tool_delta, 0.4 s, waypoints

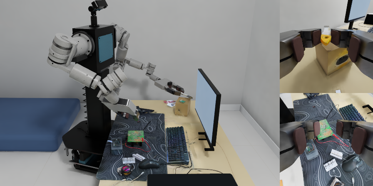R -50 703 1492, 28 67 69, 92 3 -40, 50. L 367 815 2216, 64 16 -76, -77 2 -64, 22. Camera 962, 0 34 94, 100 0 0

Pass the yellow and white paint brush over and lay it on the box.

R500500500500500500499 L488500511500495500499
